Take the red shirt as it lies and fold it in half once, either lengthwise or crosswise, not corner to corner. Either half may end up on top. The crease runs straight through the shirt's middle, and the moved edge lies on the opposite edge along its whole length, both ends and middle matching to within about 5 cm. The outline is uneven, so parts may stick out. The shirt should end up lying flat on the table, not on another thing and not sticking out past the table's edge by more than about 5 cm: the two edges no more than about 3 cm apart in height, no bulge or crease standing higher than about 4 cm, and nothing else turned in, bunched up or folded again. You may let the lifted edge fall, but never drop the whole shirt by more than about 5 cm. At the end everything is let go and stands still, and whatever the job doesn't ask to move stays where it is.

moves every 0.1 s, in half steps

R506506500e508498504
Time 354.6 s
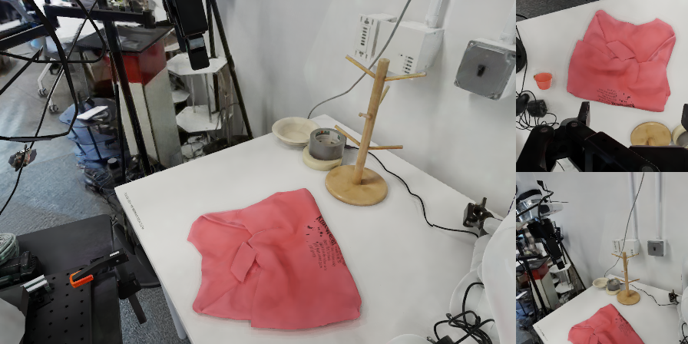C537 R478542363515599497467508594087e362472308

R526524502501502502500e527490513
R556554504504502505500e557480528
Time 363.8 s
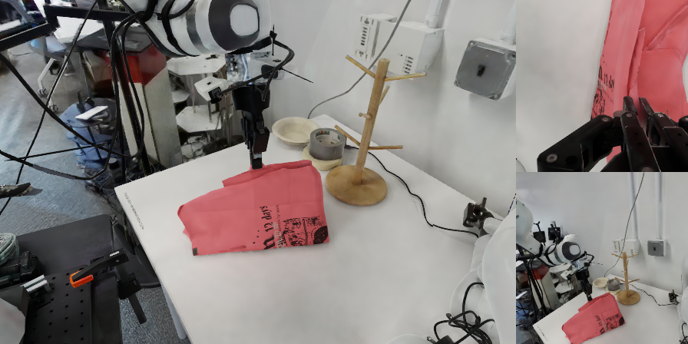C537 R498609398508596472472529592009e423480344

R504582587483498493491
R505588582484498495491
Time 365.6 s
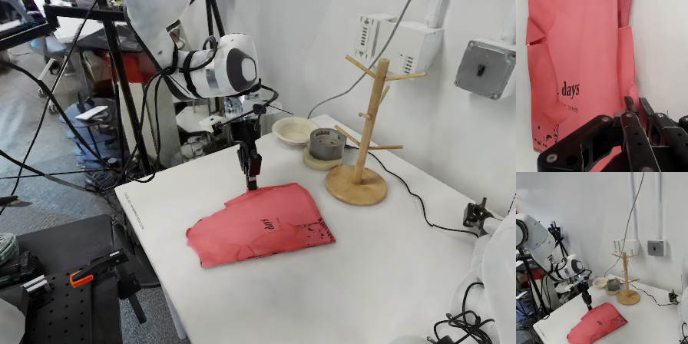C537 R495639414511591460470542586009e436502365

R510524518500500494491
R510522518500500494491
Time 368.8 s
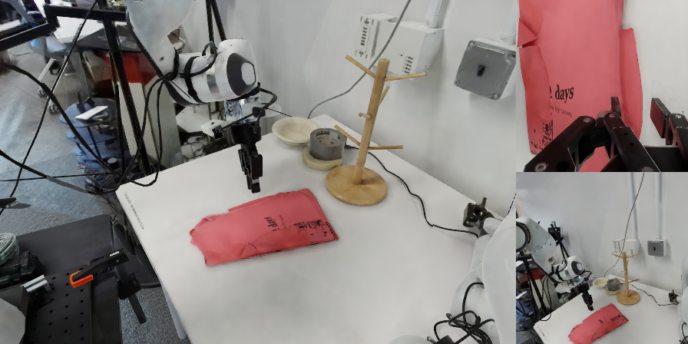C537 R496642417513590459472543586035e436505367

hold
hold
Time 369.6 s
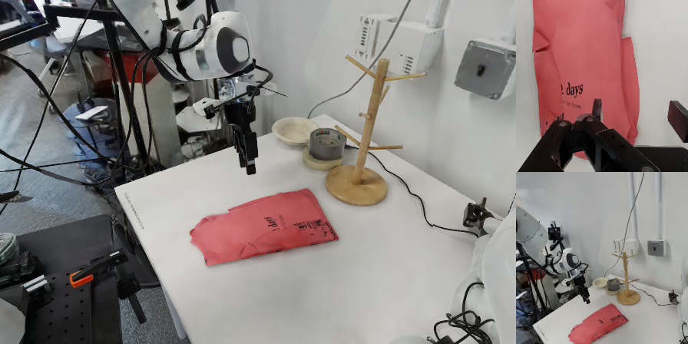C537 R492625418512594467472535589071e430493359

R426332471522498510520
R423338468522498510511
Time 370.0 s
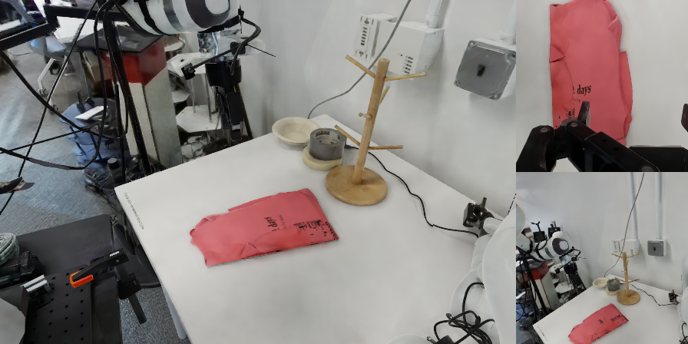C537 R483601417509597478470524593087e417478346

R460436473507498508500
R474476479502498508500
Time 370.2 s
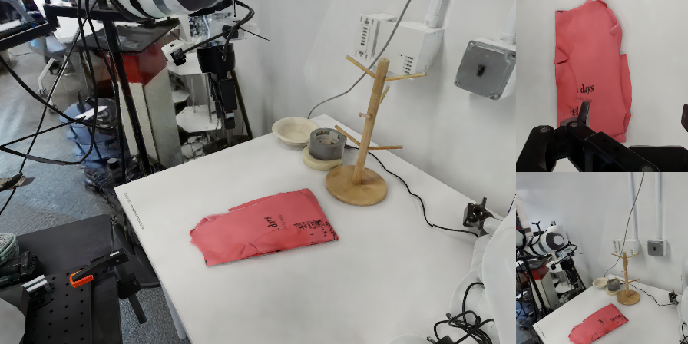C537 R481595415510598480470522593087e413475342

R483500486500500508500
R489506493500500508500
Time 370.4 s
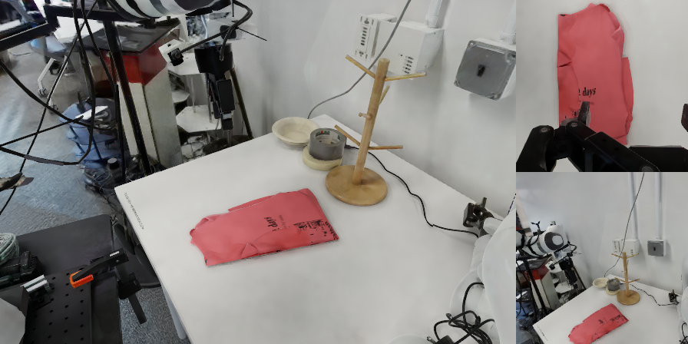C537 R480595414509598480470522593087e412474341

R491504499500500506500
R494500502
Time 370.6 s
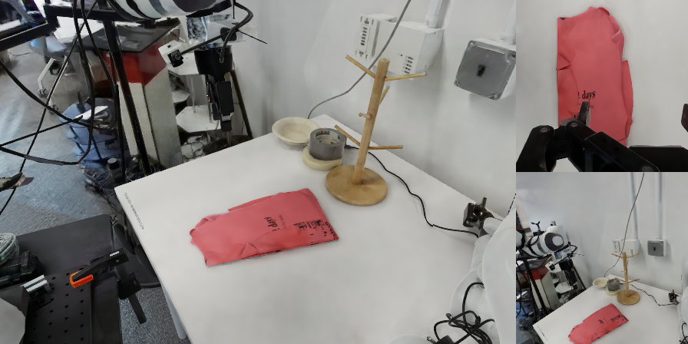C537 R479596413508598480470521593087e412474341

R497498503
hold
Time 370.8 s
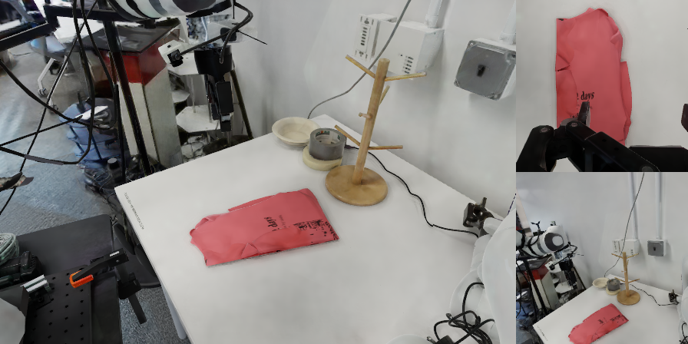C537 R479596414507598480469521593087e412474341

hold
hold
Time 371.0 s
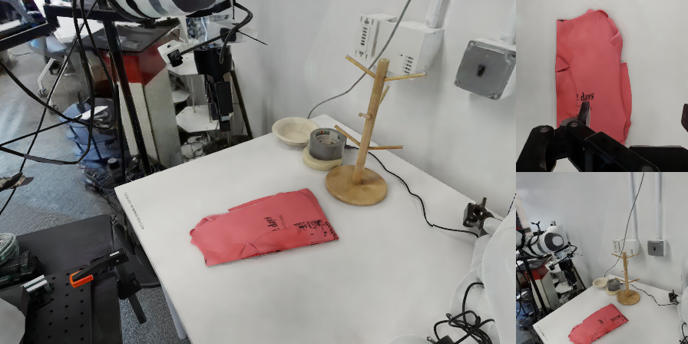C537 R479596413507598480469521593087e412474341

hold
R503498503
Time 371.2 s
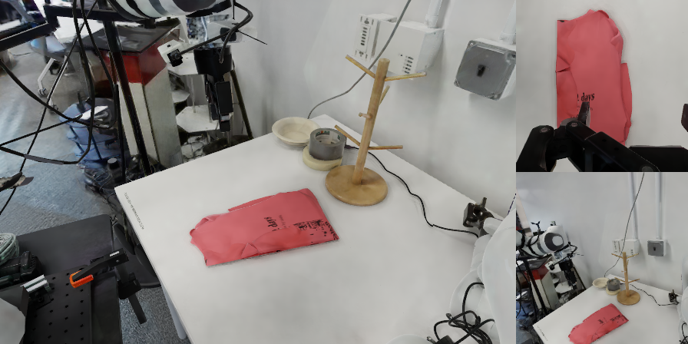C537 R479596413507598480469521593087e412474341

R503498503
hold
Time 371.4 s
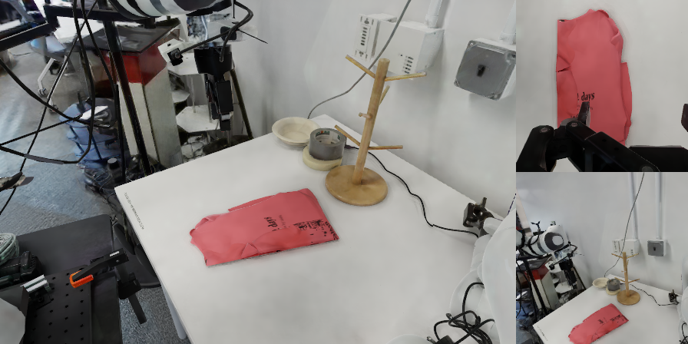C537 R479595414507598480469521593087e412474341

hold
hold
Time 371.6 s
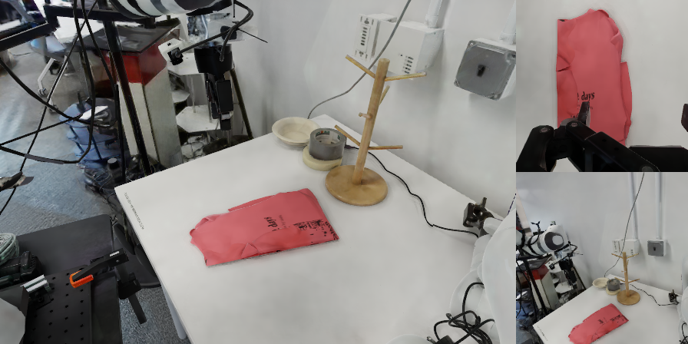C537 R479595414507598480469521593087e412474341

hold
hold
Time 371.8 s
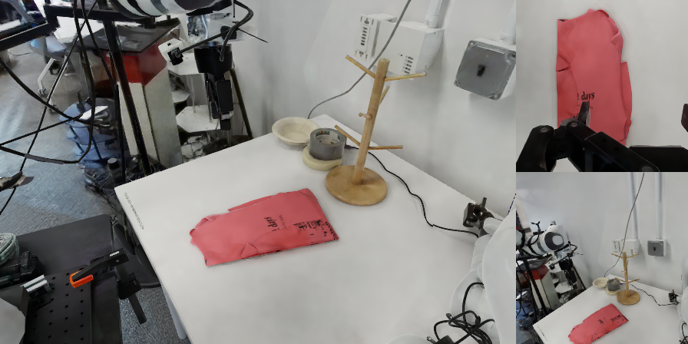C537 R479595414507598480469521593087e412474341

hold
hold
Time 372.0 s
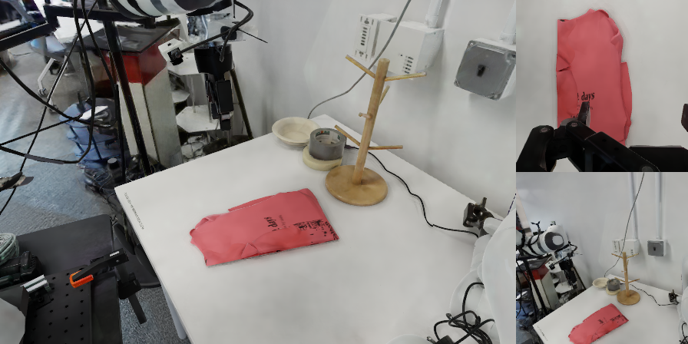C537 R479595414507598480469521593087e412475341

hold
hold
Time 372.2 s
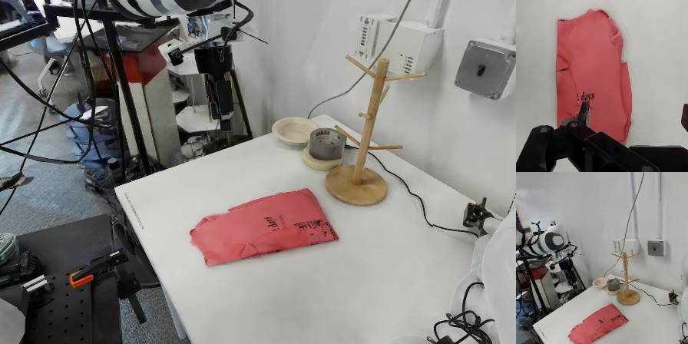C537 R479596414507598480469521593087e412475342

hold
hold
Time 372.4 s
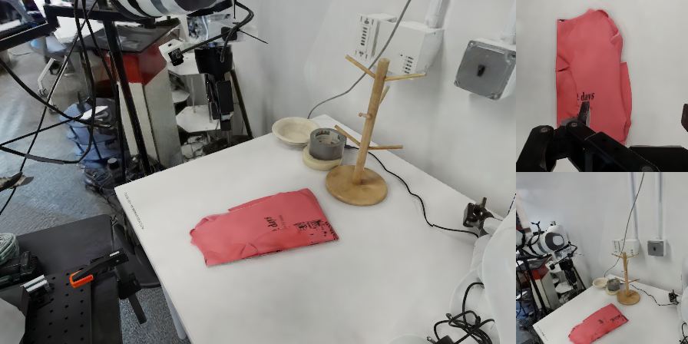C537 R479596414506598480469521593087e412475342

hold
hold
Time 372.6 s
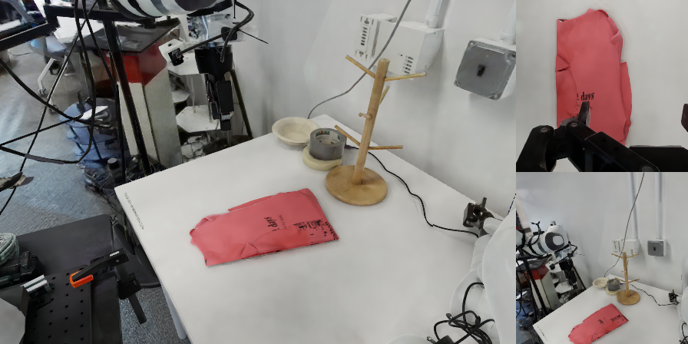C537 R479596414507598480469521593087e412475342

done
